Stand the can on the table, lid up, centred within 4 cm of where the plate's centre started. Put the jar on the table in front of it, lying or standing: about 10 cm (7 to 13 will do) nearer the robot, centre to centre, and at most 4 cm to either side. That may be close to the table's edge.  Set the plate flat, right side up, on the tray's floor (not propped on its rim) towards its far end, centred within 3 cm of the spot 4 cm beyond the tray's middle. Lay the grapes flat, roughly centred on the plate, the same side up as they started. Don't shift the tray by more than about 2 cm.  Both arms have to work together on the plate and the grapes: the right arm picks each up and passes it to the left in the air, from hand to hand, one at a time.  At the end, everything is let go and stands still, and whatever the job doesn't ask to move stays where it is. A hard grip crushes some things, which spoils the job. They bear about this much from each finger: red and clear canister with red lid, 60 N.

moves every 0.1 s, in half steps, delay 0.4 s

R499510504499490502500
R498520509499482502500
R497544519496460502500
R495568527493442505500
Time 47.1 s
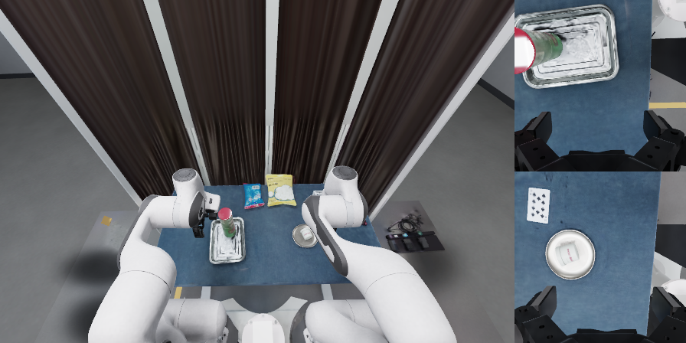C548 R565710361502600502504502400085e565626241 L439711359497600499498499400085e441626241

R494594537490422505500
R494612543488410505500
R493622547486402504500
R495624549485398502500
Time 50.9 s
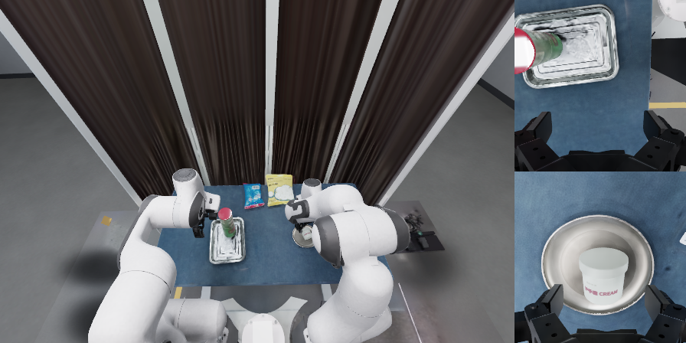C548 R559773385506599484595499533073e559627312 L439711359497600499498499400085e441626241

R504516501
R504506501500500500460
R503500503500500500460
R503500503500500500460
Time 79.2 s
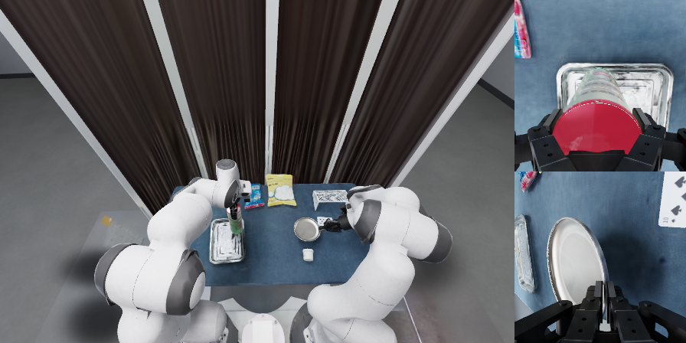C548 R576768385424564505564577496003e589634317 L467732390500600499511499401064e444619284

hold
hold
hold
hold
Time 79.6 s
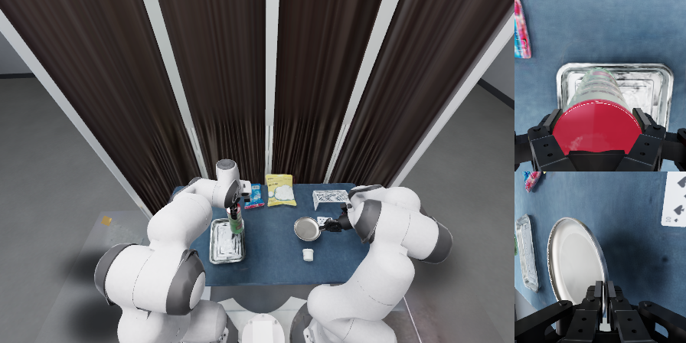C548 R576768384423564505563577496003e589634317 L467732390500600499511499401064e444619284

hold
R508494499 L517500499500494500490
R513490501 L535500499500490500490
R526480501 L578500496500478500490
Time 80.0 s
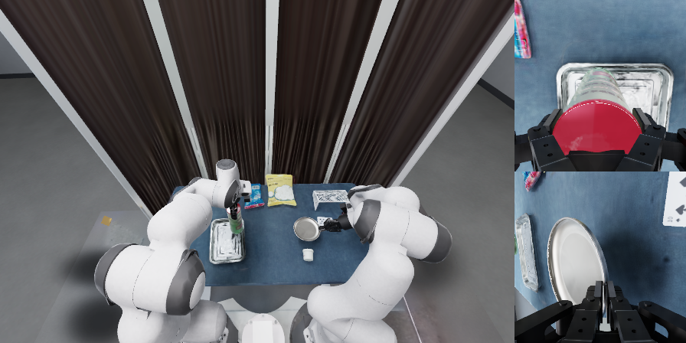C548 R576768384423564505563577496003e589634317 L467732390500600499511499401064e444619284

R535472499 L617502497501470498490
R551460500498502499497 L656502498500460497490
R564450497 L682504502500454497490
R578440496497502500497 L696508507498450496490
R587434494497504500497 L699512510497448497490
R590430494 L696514513497448497490
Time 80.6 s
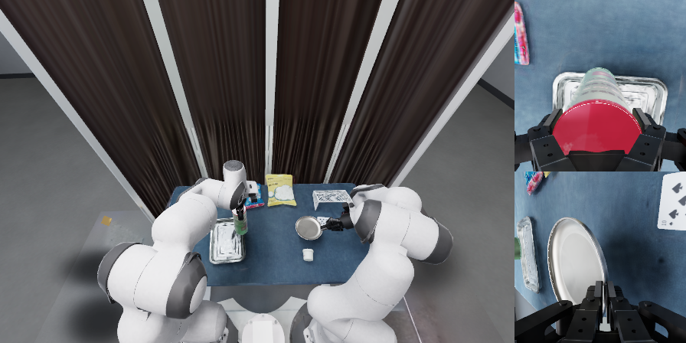C548 R580765385423564506563577496003e589633316 L479731387499600500522501402064e446619285

R589430496496504499497 L691516516497448500490
R582426495496504499497 L688516516496448502490
R578424496494504498497 L688516516495448503490
R571420495494502498497 L682516517495450503490
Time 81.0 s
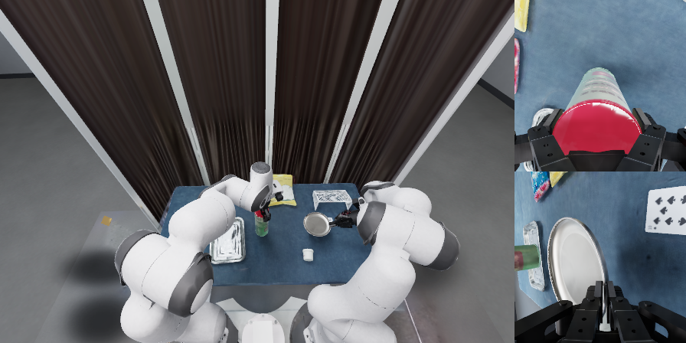C548 R591756386423563508563577495003e590631312 L508731385501600501544501410064e451620291

R569416494494502498497 L680516517495450503490
R563418494496502499497 L649526519495458503490
R559422493496502499497 L622534519496466505490
R551434494494502498497 L582554522498478506490
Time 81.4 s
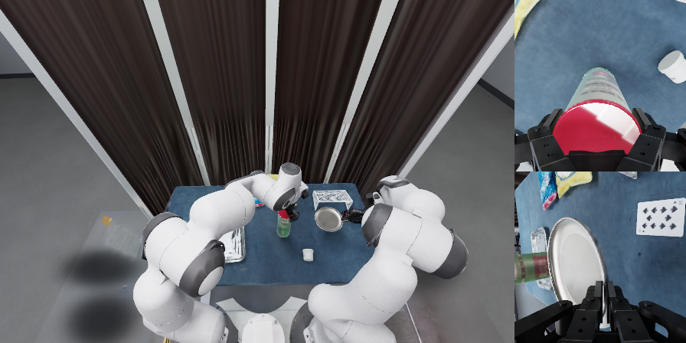C548 R603745386423563510563577493003e591630308 L535731384502600502564500423064e457625302

R543446493493502499497 L555568522498484506490
R532462494493502499497 L531566522498490506490
R525474493493500499497 L521560521500492506490
R518488492 L516546522502494504490
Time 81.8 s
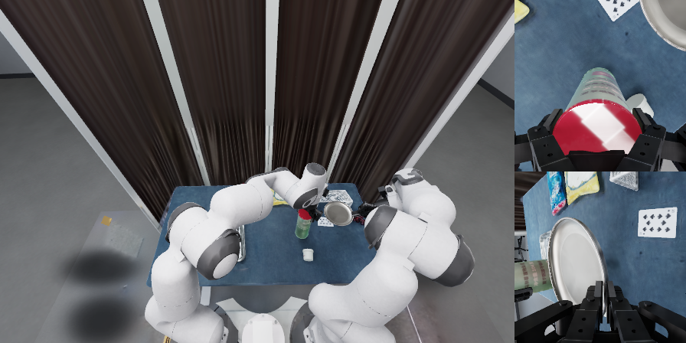C548 R611732387424563512563577492003e591628305 L554734383503600500576498435064e464630311

R514496491 L514538520503494503490
R511500491 L514526518504494501490
R509502489 L512518516506496502490
R508502494 L511514515506496502521
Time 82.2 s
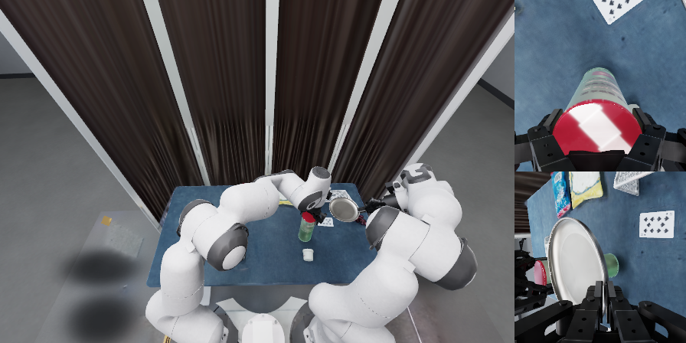C548 R615727387424563512563577491003e591628304 L557741384501600498577498436064e468634316

R505502497 L511514515505496504521
L509514514505496504521
R497502503 L509514514505494504514
R497504503 L509500511503496503505
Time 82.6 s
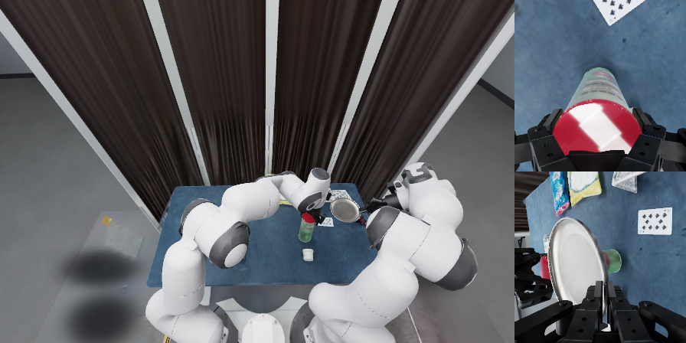C548 R616726386424564510563577490003e591628304 L557743384502600498577497436064e469636318

R499504504 L508482507
R485502505 L502448504
R471498506 L495418503498498499500
R433494513 L467410501495488490494
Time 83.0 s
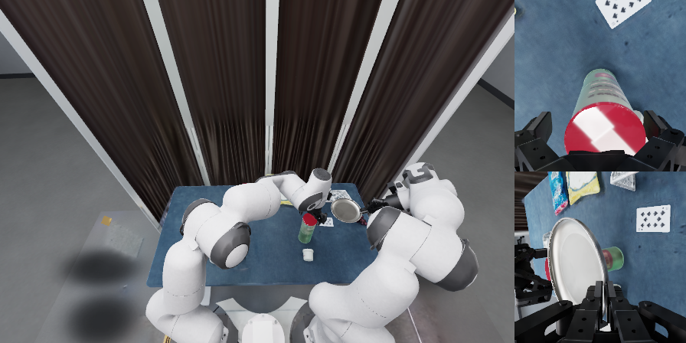C548 R616726386424564510563577489003e592628304 L558743385501600500578499438085e469636318

R400490516 L446412495490480481494
R360484520 L403428495483466461483
R333480524505506497497 L368444493480458447488
R321478521505508494497 L341456493479450436477
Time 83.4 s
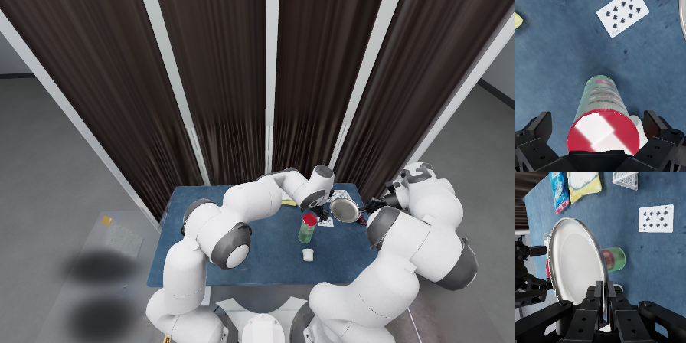C548 R614726387424564509563577489003e591628304 L560738388502600502579499438085e469635317

R318478516505508494497 L325462493482444433486
R322482506505510494497 L324464489483442432476
R326488498505510494497 L328462484486440431484
R341496490505510494497 L343464485487444436479
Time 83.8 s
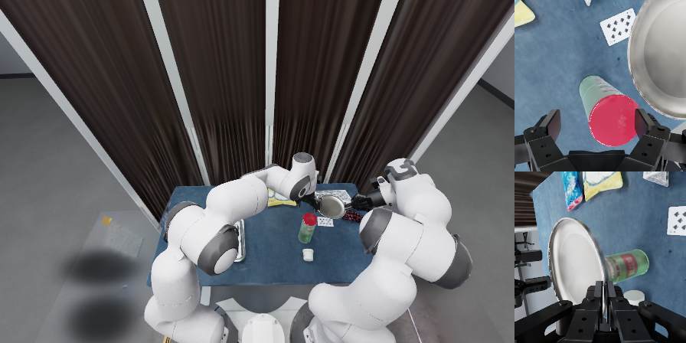C548 R592724392422562506561578490003e584625302 L548725392527596494587473458067e459628308

R354500484505510494497 L360464484491448441485
R391504482505510494497 L397468478491462452490
R421504481504510495497 L429472475493472462500
R459504486504510495497 L467478474498486475500
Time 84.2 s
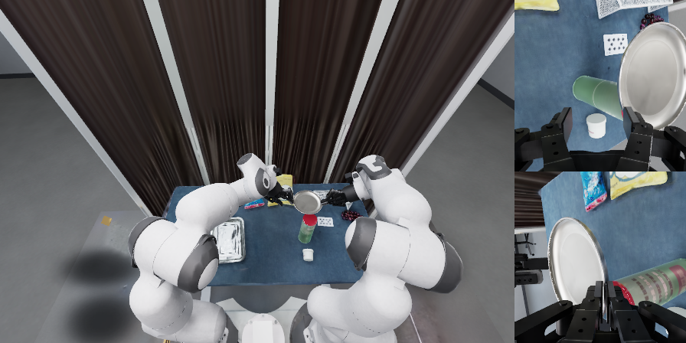C548 R565721395422562506562578491003e574622296 L523720395561580499579440491040e449621296

R485504490504512495497 L490482475500494484500
R498504493504512495497 L503484476504500490500
R500504494505510497497 L506486478502502491500
R500504494505510497497 L507488480502502491500
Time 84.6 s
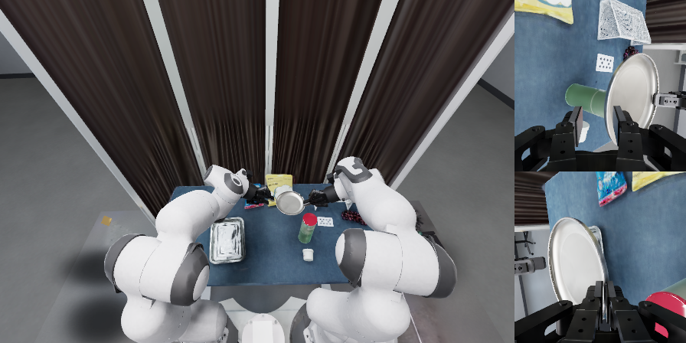C548 R550721394423563505562578491003e569620292 L508718396574567508567426508030e446619288

R500504494505508497497 L506488481502502491500
R498502493505506497497 L502492483504502493500
R498500493 L499494489
R500498494 L498496493
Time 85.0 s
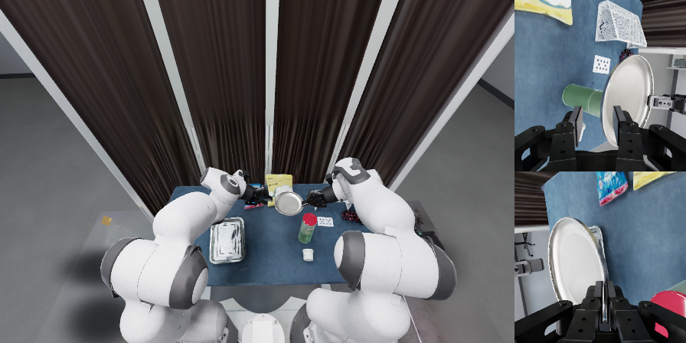C548 R549721394423563507563577490003e568620290 L508717395575566509565425509030e445619286

hold
hold
R502502504
R502504504 L503502503
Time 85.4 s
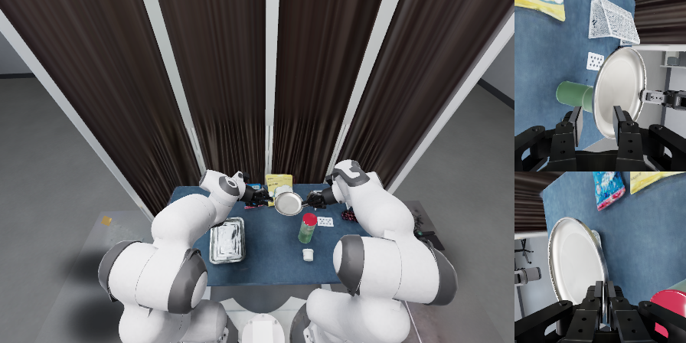C548 R549722393424564510564576489003e566619288 L509716393577563509563422507030e445619285

R499504504 L503502503
R499504504
R499504504 L500502503
R500504503 L500502503
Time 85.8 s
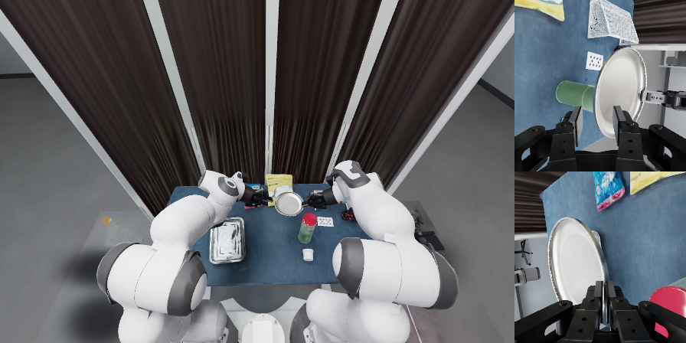C548 R549721392424565511564576490003e566619287 L508716392577563509563422507030e445619284

R502504504 L500502503
R502502504
R502500504
R502498504
R500496506
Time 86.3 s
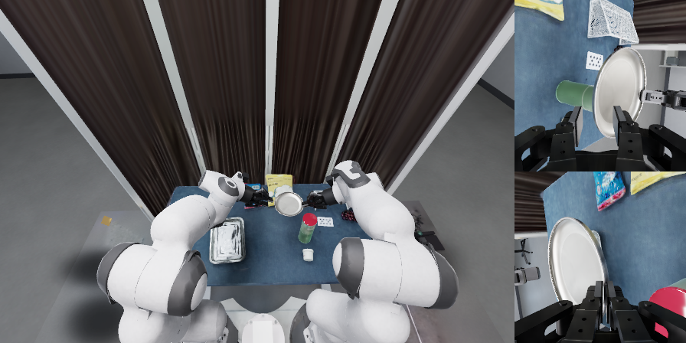C548 R549722392424564511564576490003e566619287 L508716392577563509563422507030e445619284

R502496504
R500498503
hold
hold
hold
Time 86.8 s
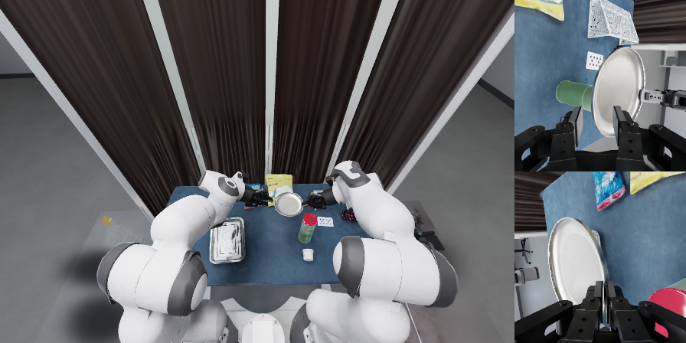C548 R549722393424564511564577490003e566619288 L508716392577563509563422507030e445619284

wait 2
L510510504501500498500
L520522504504500495500
L532534506504500495500
L539544507
L539544507503500500494
L540538509503500500494
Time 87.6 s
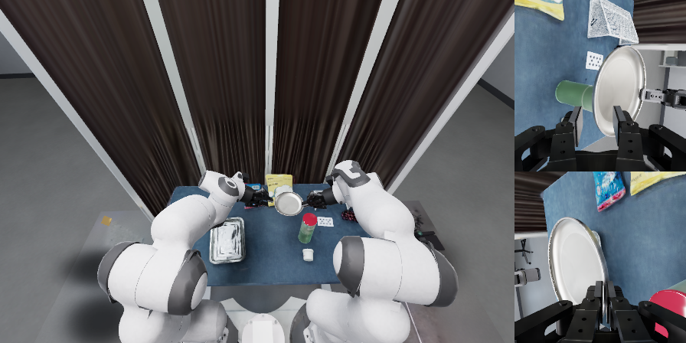C548 R549722393424564511564577490003e567619288 L509716392578562509561421507030e445619285

L526524510
L516514509
L506506508
L502502507
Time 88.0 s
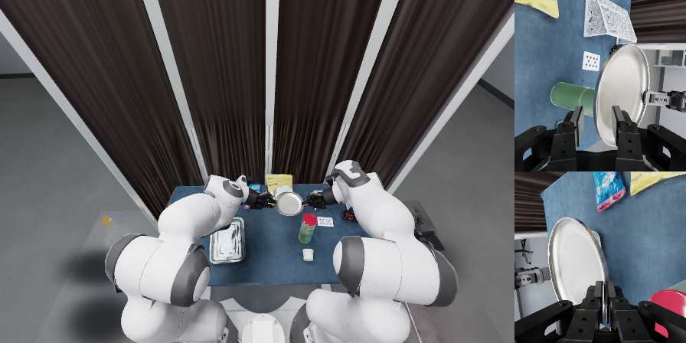C548 R549722393424564511564577490003e567619288 L514721392579560509560420507026e446620289

L500502506
L499502504
L500502503503498503476
L502502501502498501476
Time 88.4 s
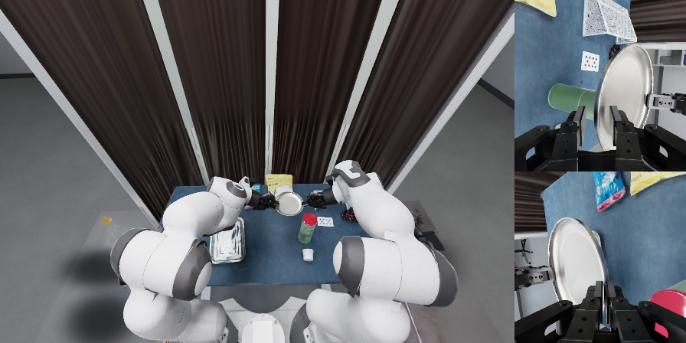C548 R549722393424564511564577490003e567619288 L517724393580560509559420506024e447620292

L501502498500500500480
L498500499500500500490
hold
hold
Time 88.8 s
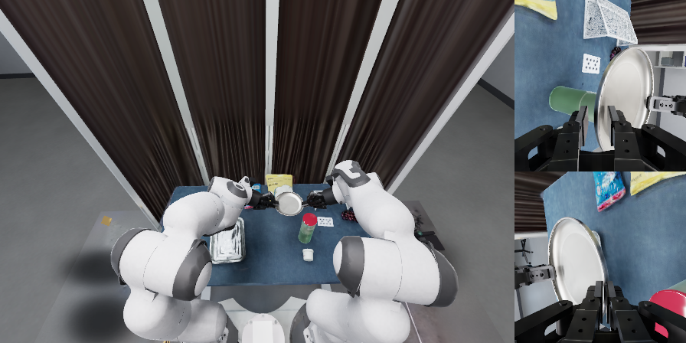C548 R549722393424564511564577490003e567619288 L517724394579560511560420506010e447620292

hold
hold
hold
hold
hold
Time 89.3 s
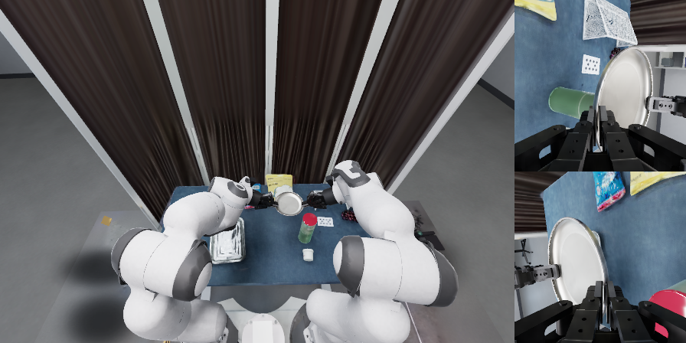C548 R549722393424564511564577490003e567619288 L517724394579560511560420505003e447620292

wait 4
R500498500499500502522
R500500500499500502522
R500498500500500500520
R502500501500500500511
R515490498 L507498498
R528478495 L507496498
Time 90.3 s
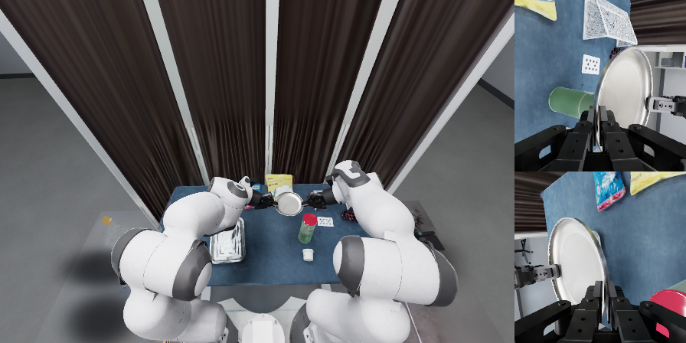C548 R549722393424564510563577490014e567619288 L516724394579560511560420506003e447620292

R558472498494510498500 L493504496
R585470497490518496500 L478510494500502503497
R622486503477540496506 L443530490499500504497
R648504510467558495506 L408546486
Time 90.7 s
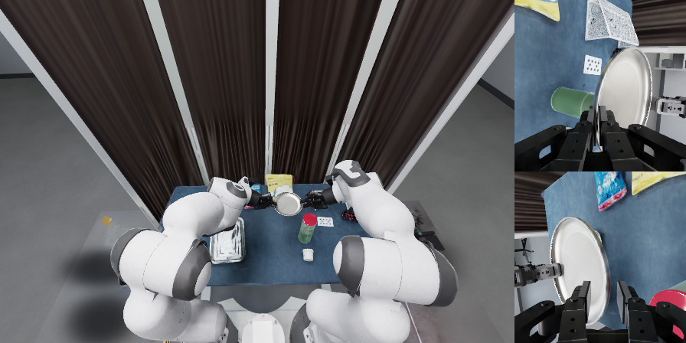C548 R549721393424564511563577490025e567619288 L516724394579560511560420506003e447620292

R667520516458574493510 L371562483499500507497
R680532522453582490506 L351570478499500507497
R683540531451586489510 L344574475498500509497
R685544535450588490506 L344574472498500509497
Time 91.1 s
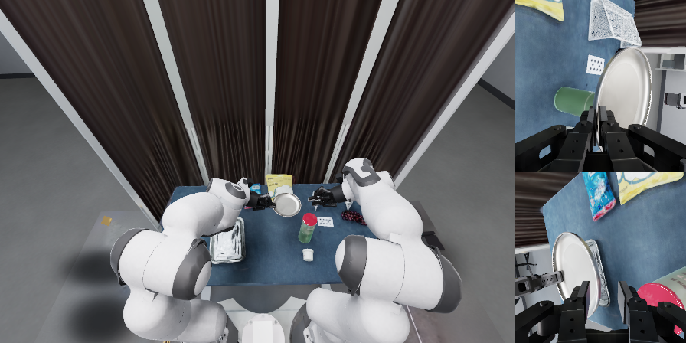C548 R564717394426565518560576473031e568619287 L511727394578561512561421507003e446620292

R687548539450590490509 L349576471496502507497
R688548540448590492505 L351576473498502506497
R691548540448590492509 L355584477498502506497
R693546541448590492505 L357590478498502506497
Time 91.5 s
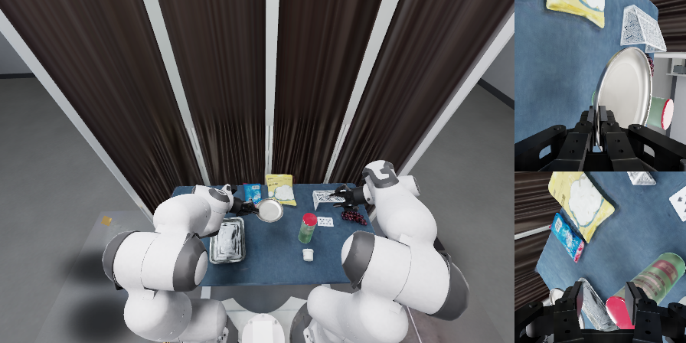C548 R590720397439573531541563434043e572620288 L488738391575565514565424510003e442620294

R687550542450588490509 L363600483496502505497
R680554541450588490506 L369608486496502505497
R646576537453586490511 L382606495496502505497
R615596532453584490507 L392604501496504505497
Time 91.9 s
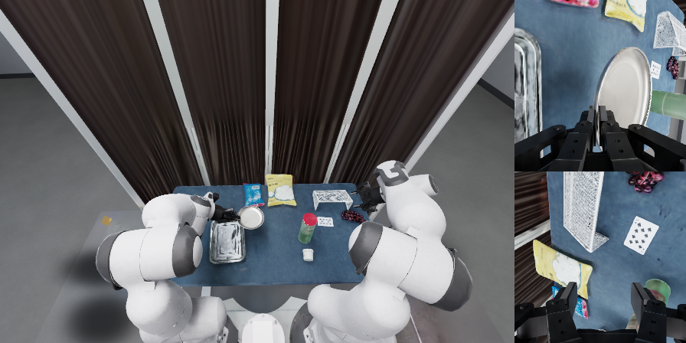C548 R617725401457583535504540409053e578622294 L465750388571569515568427512003e438622299

R567632524453584490514 L417586507497504503497
R531658519454586489509 L435568510
R507664517462568488509 L461542511
R498660511472552489500 L478524510
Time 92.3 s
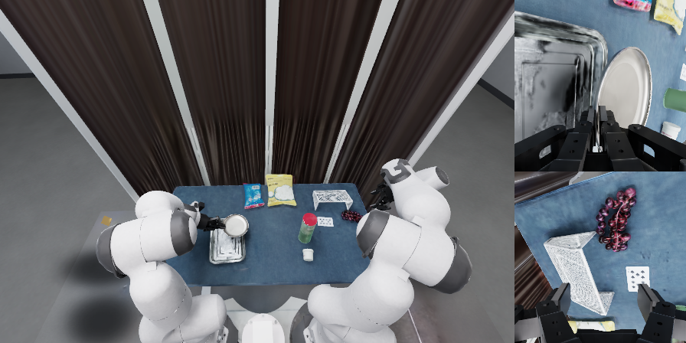C548 R640733404474592528463517409065e585626304 L446765385569571515570430514003e432626309

R500628506484530491500 L489510506
R509598502492516491500 L493502505
R516554500497506492500 L493500502
R516524503499502492500 L493502502
